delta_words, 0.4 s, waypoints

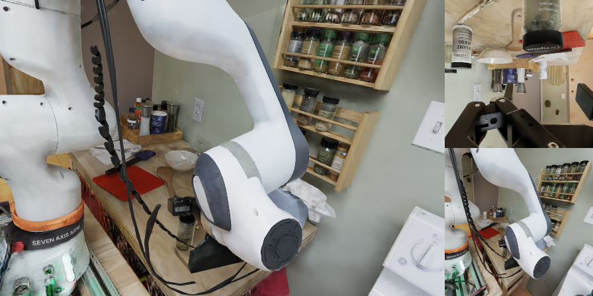R -17 353 530, -38 41 83, -91 -1 -41, 72. Camera 510, 6 36 93, 99 -17 0

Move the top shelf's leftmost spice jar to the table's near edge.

R right 102 up 10 away 41 tipnear 14 cw 9 tipright 11 open 1
